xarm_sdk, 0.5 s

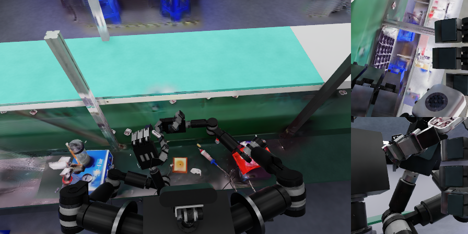R 408 54 357, -93 9 37, 18 -76 63, 41, tips -112 -65 131, -109 -112 133, -84 -130 132, -60 -148 125. L 391 111 393, 81 -19 -55, 46 79 40, 38, tips -111 62 134, -116 122 132, -80 125 130, -57 144 123. Camera -154 39 1380, 55 -3 -84, -8 -100 -1
right.set_servo_cartesian([407.5, 53.9, 357.2, 59.8, 43.2, -117.3])
right.set_gripper_position(304)
right.move_thumb(-112.1, -64.9, 130.8)
right.move_index(-108.8, -111.9, 133.3)
right.move_middle(-84.2, -129.9, 132.2)
right.move_ring(-60.4, -147.8, 124.6)
left.set_servo_cartesian([390.6, 110.8, 392.6, 144.1, 46.9, 122.3])
left.set_gripper_position(281)
left.move_thumb(-111.3, 61.5, 133.8)
left.move_index(-116.5, 122.1, 131.6)
left.move_middle(-79.6, 125.2, 129.7)
left.move_ring(-56.7, 143.9, 122.8)

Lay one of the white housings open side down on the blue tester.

right.set_servo_cartesian([390.1, 25.5, 329.0, 81.5, 40.1, -101.5])
right.set_gripper_position(299)
right.move_thumb(-112.2, -64.8, 130.8)
right.move_index(-108.4, -111.5, 133.2)
right.move_middle(-84.7, -130.6, 132.2)
right.move_ring(-60.1, -147.5, 124.5)
left.set_servo_cartesian([404.8, 202.5, 404.7, 179.0, 35.0, 162.9])
left.set_gripper_position(270)
left.move_index(-116.3, 122.0, 131.9)
left.move_middle(-79.5, 125.0, 129.6)
left.move_ring(-57.3, 144.7, 123.0)
